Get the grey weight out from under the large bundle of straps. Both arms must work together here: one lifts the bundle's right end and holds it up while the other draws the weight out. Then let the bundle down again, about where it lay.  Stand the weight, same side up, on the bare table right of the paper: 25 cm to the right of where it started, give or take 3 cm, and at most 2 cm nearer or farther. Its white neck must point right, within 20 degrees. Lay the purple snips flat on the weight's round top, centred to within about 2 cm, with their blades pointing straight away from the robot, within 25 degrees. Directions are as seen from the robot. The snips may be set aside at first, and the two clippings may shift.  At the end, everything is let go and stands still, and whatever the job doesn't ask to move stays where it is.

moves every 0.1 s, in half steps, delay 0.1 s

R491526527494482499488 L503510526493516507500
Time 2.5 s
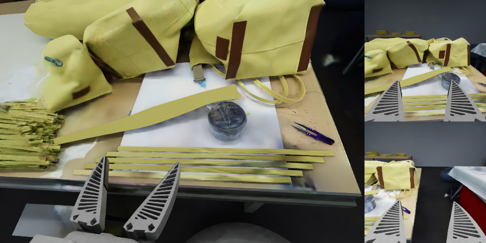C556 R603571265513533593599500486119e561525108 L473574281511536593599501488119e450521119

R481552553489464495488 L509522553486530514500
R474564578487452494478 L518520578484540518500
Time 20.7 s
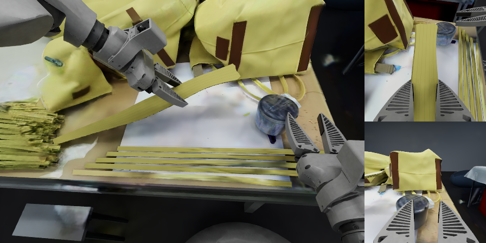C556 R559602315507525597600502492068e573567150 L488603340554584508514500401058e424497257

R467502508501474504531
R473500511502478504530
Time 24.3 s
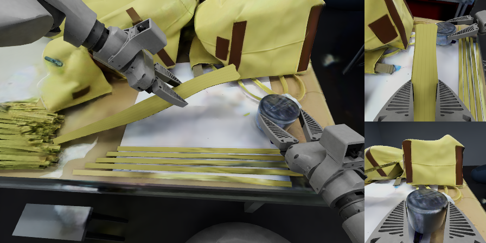C556 R551611325487530594599508511098e578570160 L488603340554584508514500401058e424497257

R537462489503534496490
R548470484503546496490
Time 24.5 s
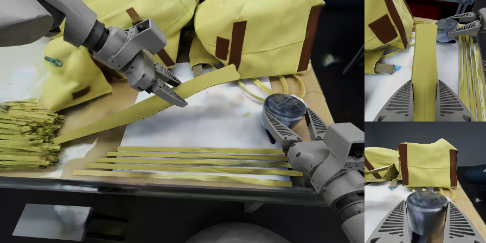C556 R555608324496530595600506502098e575570159 L488603340554584508514500401058e424497257

R560480480503554496490
R564484480505556495490
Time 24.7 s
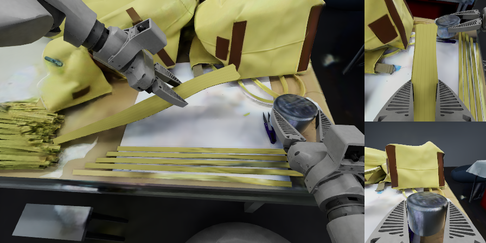C556 R560606322514530594599503485098e567568158 L488603340554584508514500401058e424497257

R560492480505554495490 L502532504500500512490
R553494485505550495490 L505562505497500527490
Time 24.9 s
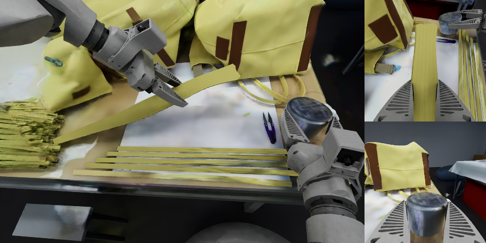C556 R567607319533530590594500465097e559566160 L488605340552585508515500401058e424497257

R536500495508536497490 L511576505496502529490e558506541
R522506501508526497490 L515572508497502527490
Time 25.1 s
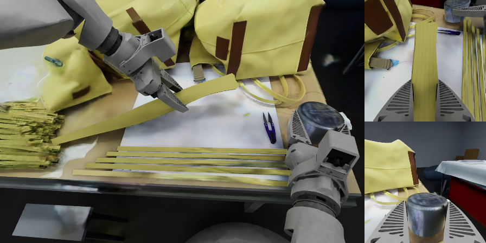C556 R572609317548529583587499450097e553565164 L488612340544590506514500401058e428498260

R516510502506514497490 L509552511500500518490
R514514502504508499490 L509534507499500510490
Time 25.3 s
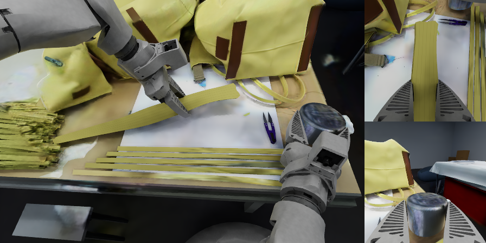C556 R574610317554527580583500444097e550564168 L489619341536593505514500401058e434499264

R510514501 L498526502
R508514499 L498518498
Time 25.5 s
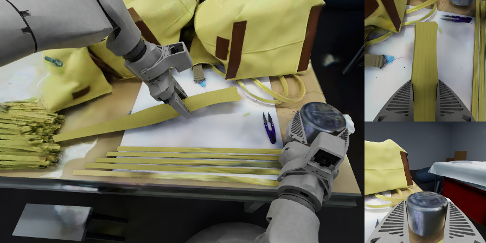C556 R574611317555526579582500443097e549564170 L490621342534594505514501401058e437500265

R508510499 L498512498
R508508499 L498508498
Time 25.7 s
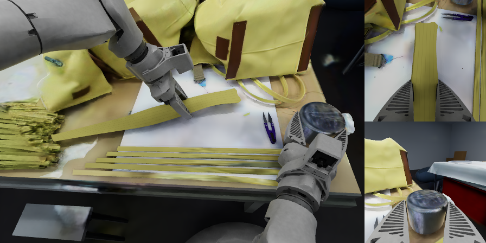C556 R574613317555526579582500443097e549564170 L490623342533594505514500401058e437500266

R508504499500502500524 L498504498500500500535
R508502499500502500524 L498504498500500500535
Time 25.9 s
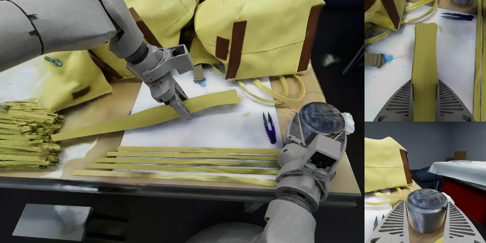C556 R574613317555526579582500443097e549564171 L490623342533594505514500401060e438500266

R508500499500500500522 L498504498500500500530
R508502497 L500502498500502500507
